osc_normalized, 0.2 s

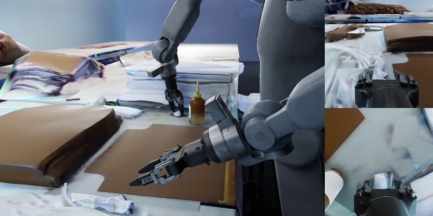R 448 -352 15, -18 -22 -96, 77 -64 0, 63. L 341 406 78, 88 4 -47, 5 -100 0, 59. Camera 101 989 398, 29 -92 -25, -95 -30 -1

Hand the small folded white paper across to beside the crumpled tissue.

[0.000, 0.001, -0.007, 0.000, 0.000, 0.000, -0.24, -0.010, -0.006, 0.038, 0.000, 0.000, 0.000, -0.17]
